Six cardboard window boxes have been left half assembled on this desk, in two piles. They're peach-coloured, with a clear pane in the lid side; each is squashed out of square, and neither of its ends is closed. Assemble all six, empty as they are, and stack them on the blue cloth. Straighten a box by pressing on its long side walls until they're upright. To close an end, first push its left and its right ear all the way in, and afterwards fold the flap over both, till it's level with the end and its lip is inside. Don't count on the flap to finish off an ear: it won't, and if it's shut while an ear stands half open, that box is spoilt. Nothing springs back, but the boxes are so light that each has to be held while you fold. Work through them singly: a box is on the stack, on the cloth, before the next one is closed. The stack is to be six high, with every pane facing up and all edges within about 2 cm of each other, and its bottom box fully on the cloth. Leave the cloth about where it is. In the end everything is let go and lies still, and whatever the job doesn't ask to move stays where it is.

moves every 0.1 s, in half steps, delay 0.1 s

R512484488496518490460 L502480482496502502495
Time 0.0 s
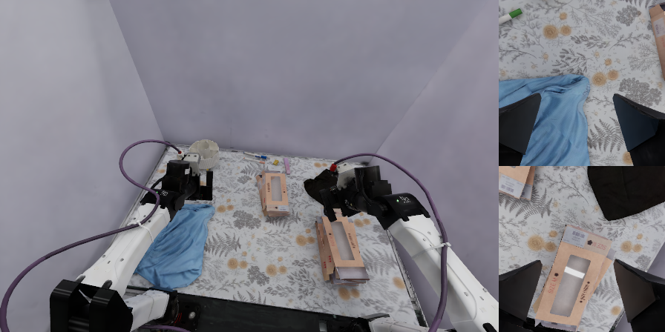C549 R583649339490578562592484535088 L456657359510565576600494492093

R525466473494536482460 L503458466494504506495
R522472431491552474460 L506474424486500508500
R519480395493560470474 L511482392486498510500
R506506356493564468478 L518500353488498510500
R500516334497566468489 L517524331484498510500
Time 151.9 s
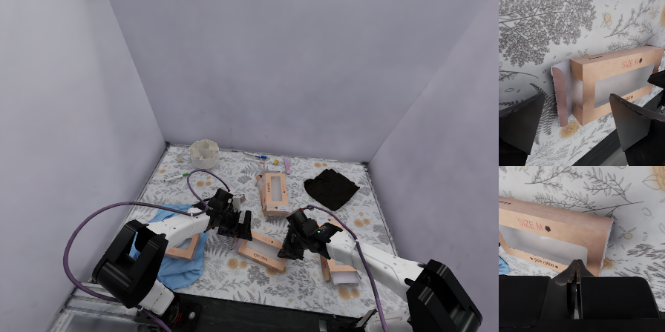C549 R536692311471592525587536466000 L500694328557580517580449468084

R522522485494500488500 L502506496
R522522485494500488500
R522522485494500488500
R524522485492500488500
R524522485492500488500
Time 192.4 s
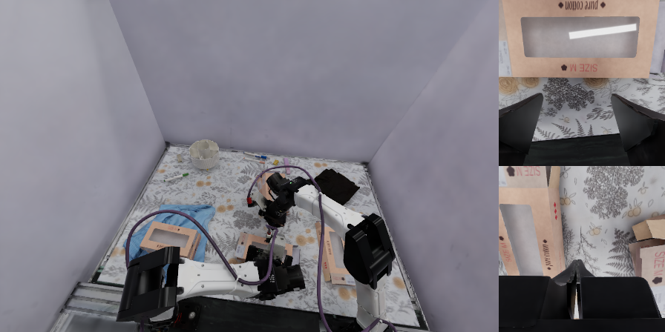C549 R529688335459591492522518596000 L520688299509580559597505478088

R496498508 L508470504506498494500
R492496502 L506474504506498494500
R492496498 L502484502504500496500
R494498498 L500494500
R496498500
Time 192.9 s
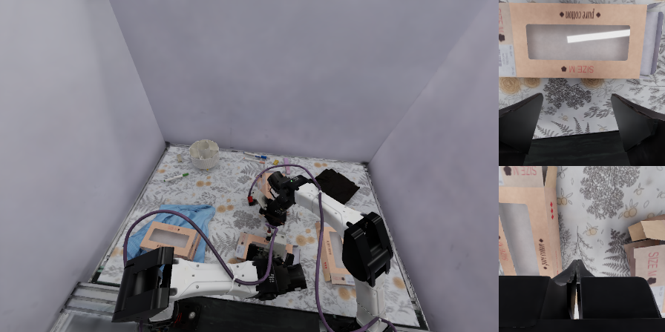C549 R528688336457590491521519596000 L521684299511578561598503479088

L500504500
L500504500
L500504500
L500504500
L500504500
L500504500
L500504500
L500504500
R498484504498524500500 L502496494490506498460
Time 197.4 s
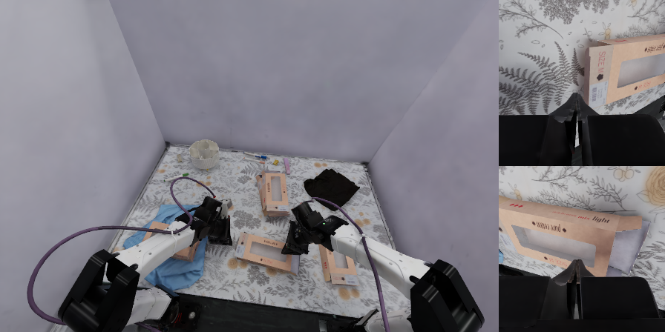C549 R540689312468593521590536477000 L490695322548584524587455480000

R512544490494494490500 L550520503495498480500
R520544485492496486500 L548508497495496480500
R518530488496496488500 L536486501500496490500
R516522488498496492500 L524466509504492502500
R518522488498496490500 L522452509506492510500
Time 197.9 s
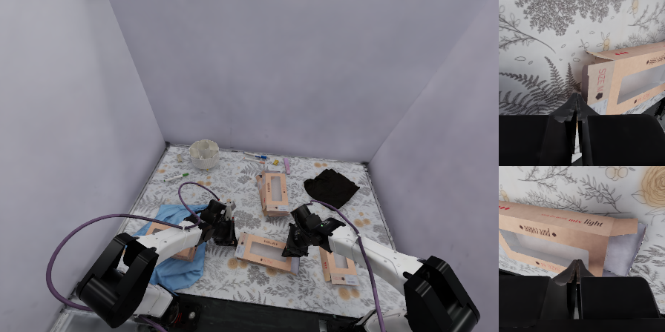C549 R540692311470593520591535477000 L495698322552582523585451483000

R522522487496498490500 L524440511510492514500
R520524487496498490500 L528438509512494516500
R520524487494498490500 L534440505510496514500
R520524487494498490500 L542452501508498512500
R518524488494498490500 L548462497504500508500
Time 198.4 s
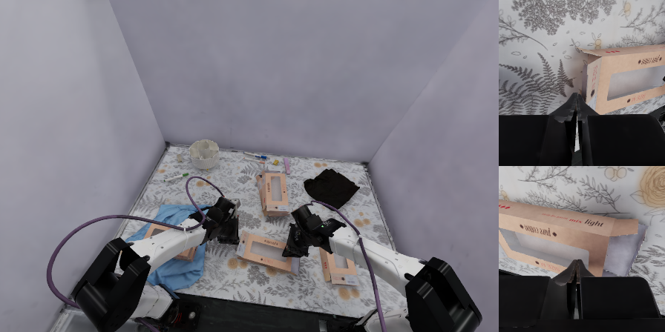C549 R541692311470593520591535477000 L497691323539588528592465481000

R518524488494498490500 L560464488500508496500
R518524488494498490500 L571464480496518484500
R518522488494498490500 L541460529495512468500
R518522488494498490500 L508454584497502456500
R518522488494498490500 L505480616495496458500
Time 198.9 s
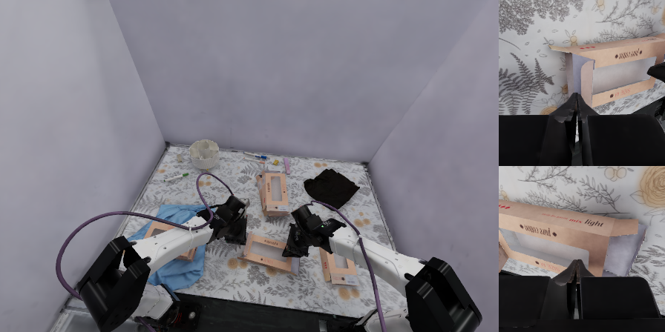C549 R541692311470593520591535477000 L501687327549584524587454481000

R518522488494498490500 L515508626495496468500
R518522488494498490500 L532514577497506480500
R518522488494498490500 L533504537502510486500
R518522488494498490500 L524480515508508488500
R518522488494498490500 L518470518510506490500
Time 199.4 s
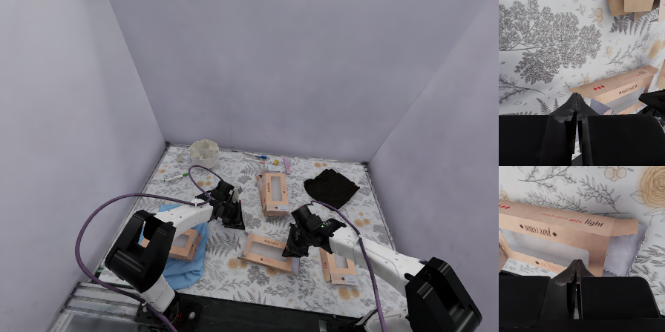C549 R541692311470593520591535477000 L502693338555581521583447485000

R518522488494498490500 L514474516508504492500
R518522488494498490500 L512476514508502494500
R518522488494498490500 L510478514506502494500
R518522488494498490500 L508484510506502496500
R518522488494498490500 L504488506
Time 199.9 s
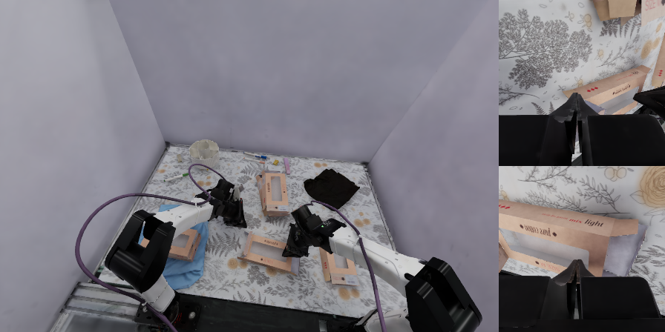C549 R541692311470593520591535477000 L504690339558578522581444482000

R518522488494498490500 L502494502
R518522488494498490500
R518522488494498490500
R518522488494498490500
R518522488494498490500
R518522488494498490500
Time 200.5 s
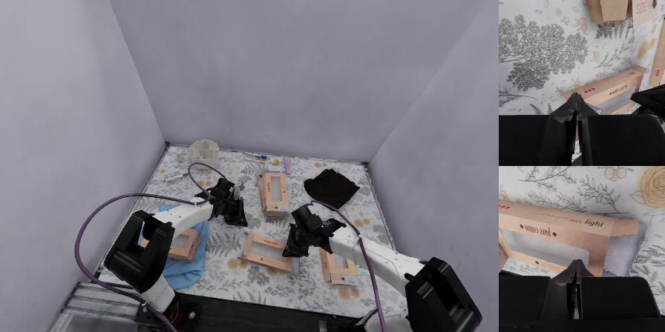C549 R541692311470593520591535477000 L504689340559578522581444481000

R518522488494498490500
R518522488494498490500
R518522488494498490500
R520522485494498490500 L498532496496498502500
R524522485494498490500 L496560494494498502500
R524522485494498490500 L496576484492498504500
R522522483494498490500 L493592468488496508500
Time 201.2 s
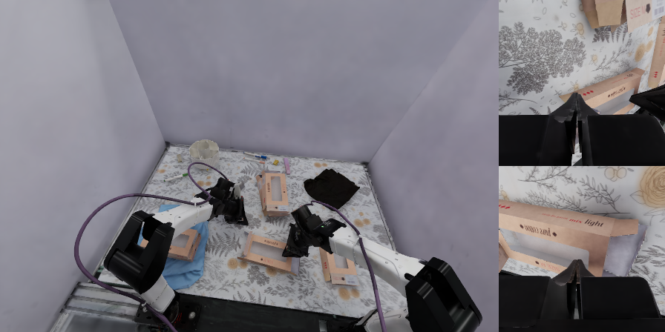C549 R541692311470593521591535477000 L505691341560576524580444480000

R520522483494498490500 L489574456488494510500
R520522483494498490500 L489544454494494508500
R522522483494498490500 L487528452498492508500
R522522483494498490500 L483516450500492506500
R522522483492498490500 L489514456498492506500
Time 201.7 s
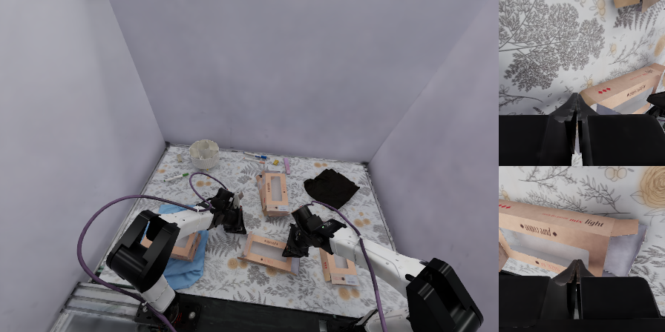C549 R541692311469593521591535477000 L503697333558578524581445482000

R520522483492498490500 L495518460496492506500
R520522483492498490500 L507524464494492506500
R520522483492498490500 L511528466494494506500
R522522483492498490500 L517522476494494506500
R520522483492498490500 L520518487496496506500
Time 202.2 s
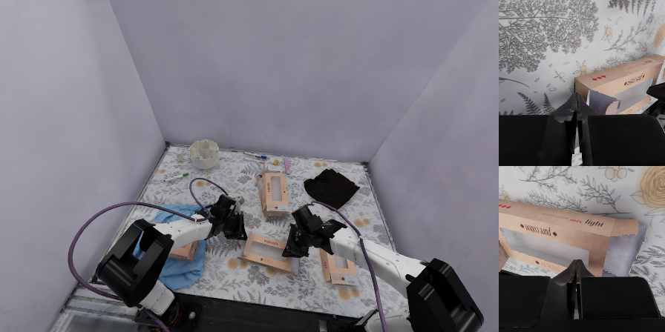C549 R541692311469593521591535477000 L505697328558578524581445481000

R520522483492498490500 L503522480494498506500
R520522483492498490500 L495522466492504506500
R520522483492498490500 L461506449486500504500
R522522483492498490500 L426492432480496505500
R520522483492498490500 L419480404482494506500
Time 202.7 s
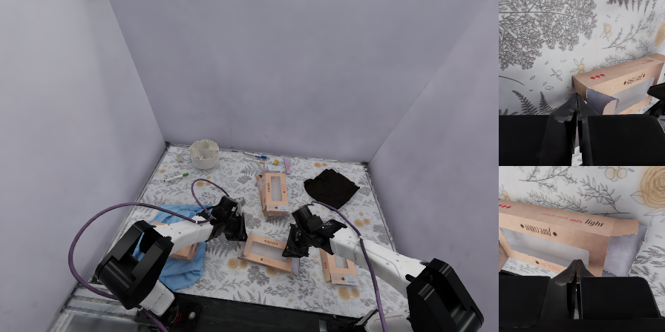C549 R541692311469593521591535477000 L503696325557578524582446482000

R520522483492498490500 L427478388486492510500
R520522483492498490500 L451502371490498510500
R520522483492498490500 L460526369490500510500
R520522483492498490500 L469562399488500510500
R520522483492498490500 L476586429488500510500
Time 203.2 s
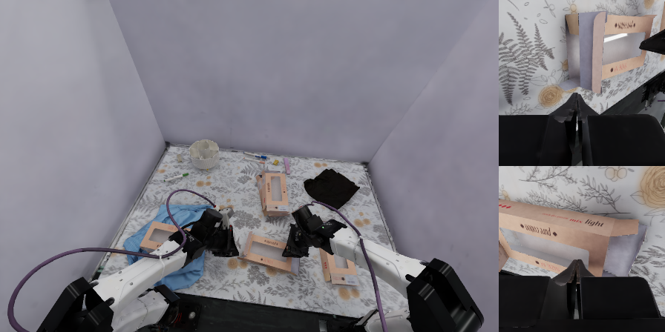C549 R541692311469593521591535477000 L496688308561575527579443478000

R520522483492498490500 L492572484488498508500
R520522483492498490500 L507546528492498502500
R520522483492498490500 L516520560
R522522483492498490500 L518508572500494498500
R520522483492498490500 L526502559502494500500
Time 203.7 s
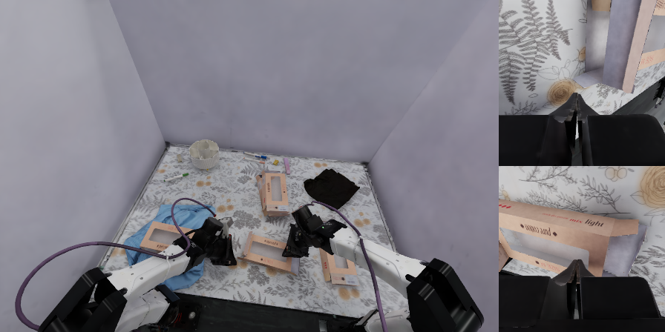C549 R541692311469593521591535477000 L495697309558578523582445482000

R522522483492498490500 L527506541502494502500
R520522483492498490500 L529510521500494504500
R520522483492498490500 L530514511500492506500
R520522483492498490500 L532514501498496506500
R520522483492498490500 L530514497498496506500
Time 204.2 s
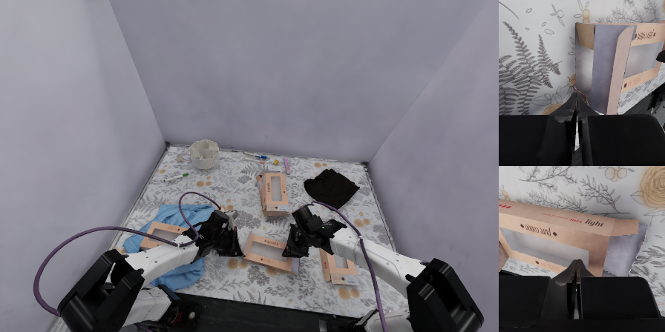C549 R541692311469593521591535477000 L501697313559577524581445481000

R522522483492498490500 L512518496496500508500
R520522483492498490500 L496522494494504510500
R520522483492498490500 L458506495490502516500
R520522483492498490500 L422490496489498522500
R520522483492498490500 L404464505495490538500
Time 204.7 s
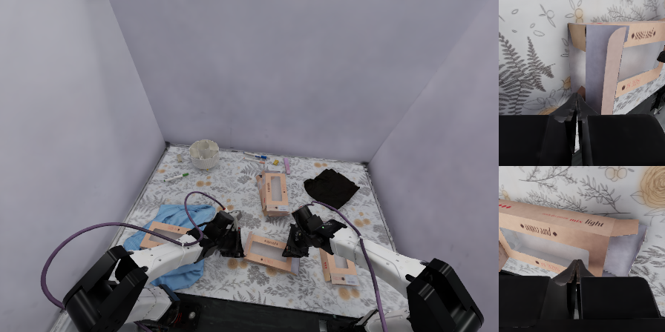C549 R541692311469593521591535477000 L499697314555580524583448481000

R520522483492498490500 L402442509501488552500
R520522483492498490500 L440434502504492558500
R520522483492498490500 L466440493502494564500
R520522483492498490500 L500466482497502554500
R520522483492498490500 L518486486495504542500
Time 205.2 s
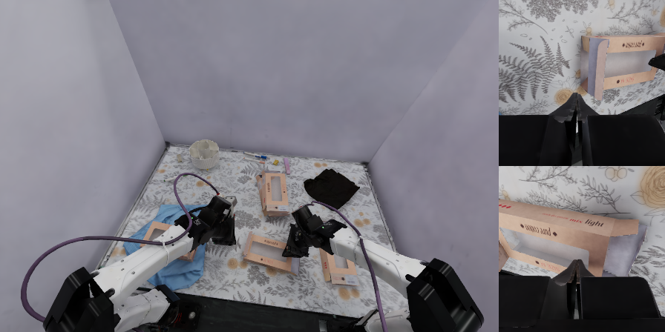C549 R541692311469593521591535477000 L495677319539586534591467476000

R522522483492498490500 L502514490491498532500
R520522483492498490500 L486526492491494526500
R520522483492498490500 L478526493493492520500
R520522483492498490500 L480522495494492516500
R520522483492498490500 L484520496494494514500
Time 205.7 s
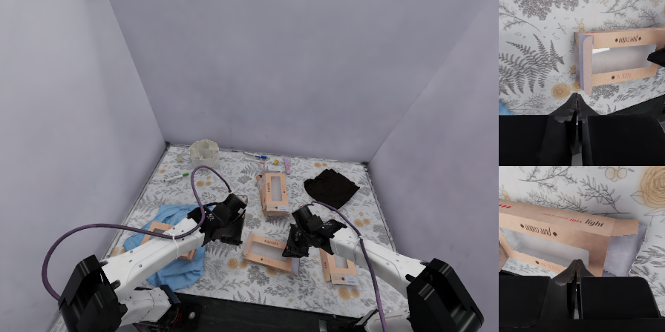C549 R541692311469593521591535477000 L497676318533589532593475474000

R520522483492498490500 L486518496494494512500
R520522483492498490500 L490516496494494510500
R520522483492498490500 L494510498496496506500
R522522483492498490500 L498504500
R520522483492498490500
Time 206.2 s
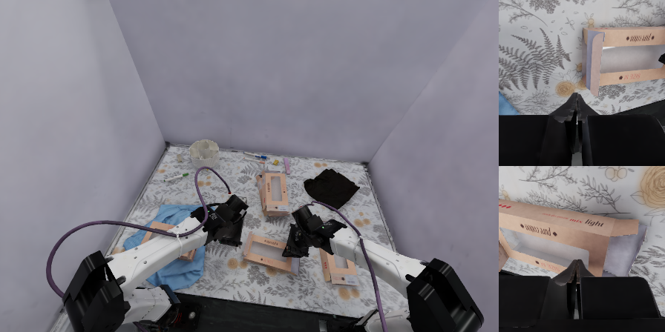C549 R541692311469593521591535477000 L495678317527592530595479478000

R520522483492498490500 L500498500
R520522483492498490500
R520522483492498490500
R520522483492498490500 L546494513504500498500
R520522483492498490500 L595488523506498494500
R520522483492498490500 L623496527508502492500
R520522483492498490500 L623508525508502490500
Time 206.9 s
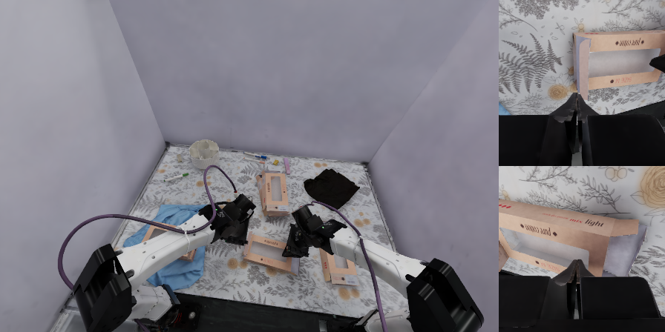C549 R541692311469593521591535477000 L508678319528591530595479475000

R520522483492498490500 L572540514504500494500
R520522483492498490500 L532562505500498500500
R520522483492498490500 L500564502500500500500
R520522483492498490500 L480568499498502502500
R522522483492498490500 L464544501498504500500
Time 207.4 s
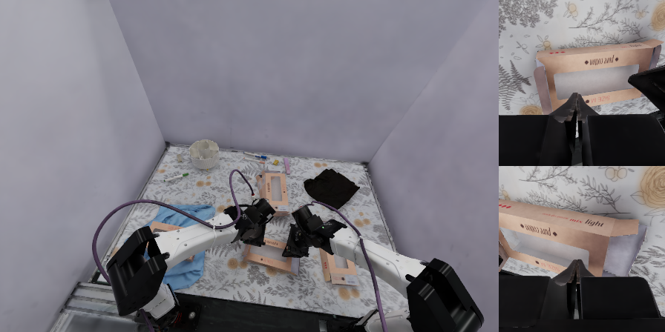C549 R541692311469593521591535477000 L513687319527592529595480474000

R520522483492498490500 L462516505498506494500
R520522483492498490500 L450500507498506494500
R522522483492498490500 L442492504498506494500
R520522483492498490500 L448494507504506492500
R520522483492498490500 L454506513506506492500
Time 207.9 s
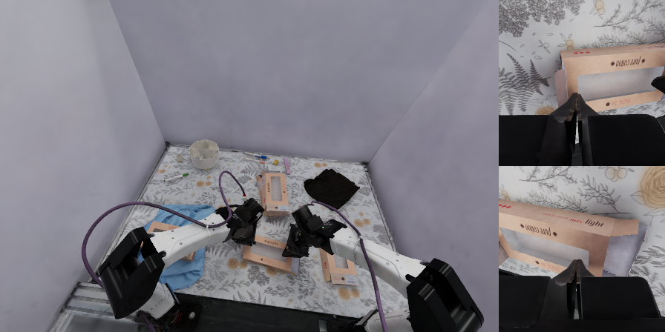C549 R541692311469593521591535477000 L505687322528591529595478476000

R520522483492498490500 L464530507502506494500
R520522483492498490500 L474546505500504496500
R522522483492498490500 L486554496
R522522483492498490500 L494560492498502500500
R520522483492498490500 L510550494500500500500
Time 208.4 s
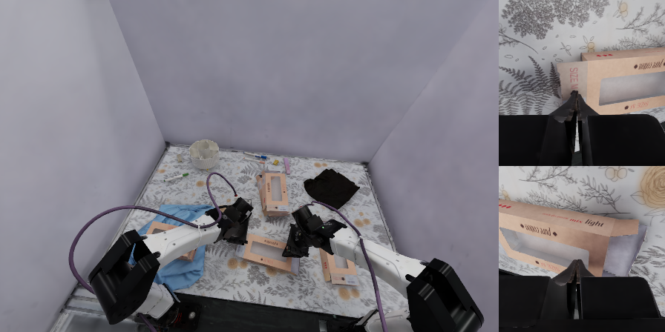C549 R541692311469593521591535477000 L500693323529591530595478477000

R520522483492498490500 L522538497504498502500
R520522483492498490500 L538518497506500500500
R520522483492498490500 L550504495506502498500
R520522483492498490500 L532500495502506498500
R520522483492498490500 L522494493500508494500
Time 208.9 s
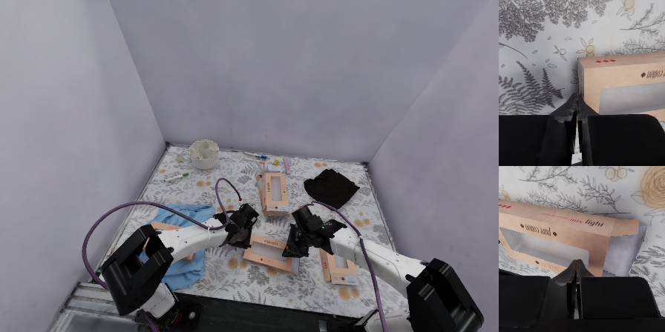C549 R541692311469593521591535477000 L503697322523592531596484476000

R523522479490498488500 L488490484492508492500
R525524477488500486500 L453486477486506492500
R526490513500514486500 L456448489490502490500
R525454553514528484500 L462412501496498490500
R506438510532526485530 L498404500502498494500
